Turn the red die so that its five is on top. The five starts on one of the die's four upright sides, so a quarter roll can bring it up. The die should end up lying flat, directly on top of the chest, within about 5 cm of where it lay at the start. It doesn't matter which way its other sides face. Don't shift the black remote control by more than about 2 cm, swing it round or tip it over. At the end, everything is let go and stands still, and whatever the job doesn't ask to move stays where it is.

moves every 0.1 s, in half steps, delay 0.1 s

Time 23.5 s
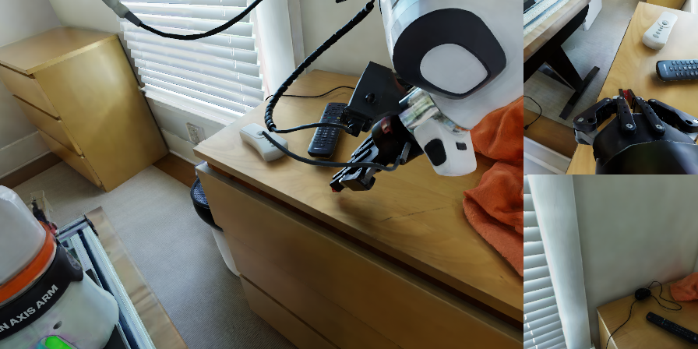C539 R511607366445579526543501590014e467467330

R485488494477512450490
R487490490476510452490
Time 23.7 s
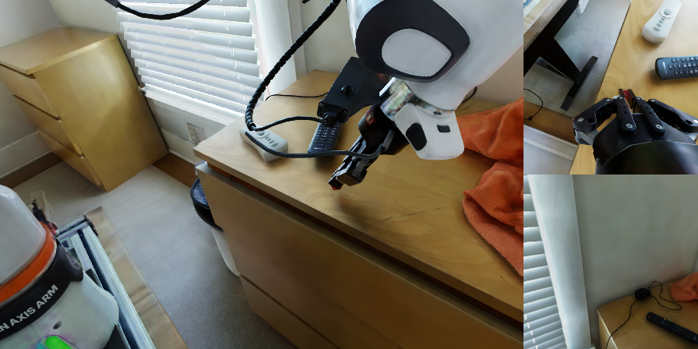C539 R511606367453585523546501589014e462463331

R488492489474510451490
R492494487472508451490
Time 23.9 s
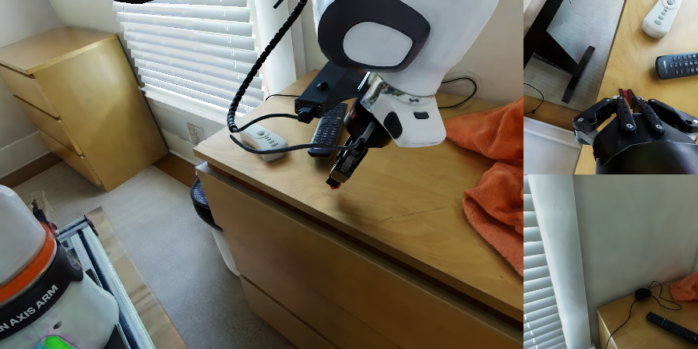C539 R510606367464591520549500587014e456459331

R494492488472508451490
R494492491472508451490
